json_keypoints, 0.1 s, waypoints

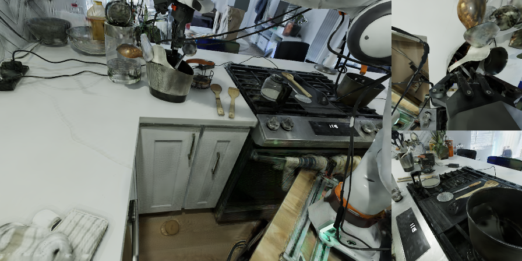R 756 81 217, 25 -6 -97, 78 -58 23, 27. Camera 225 620 447, 43 -65 -63, -74 -65 16
{"arm": {"points": [726.7, 87.3, 332.6, 738.2, 94.0, 211.1, 774.6, 67.2, 222.0]}}

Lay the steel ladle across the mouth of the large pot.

{"arm": {"points": [735.3, 88.3, 341.4, 733.2, 64.8, 220.9, 784.3, 60.6, 232.2]}}
